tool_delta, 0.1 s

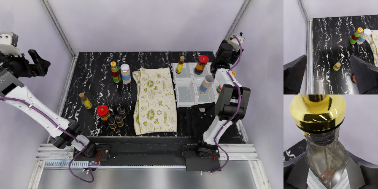R 517 692 703, 69 10 72, 72 -1 -69, 65. L -425 476 440, 9 30 95, 100 -1 -9, 86. Camera 951, -1 86 51, 100 1 0

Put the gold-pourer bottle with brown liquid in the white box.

R489496508501500500459
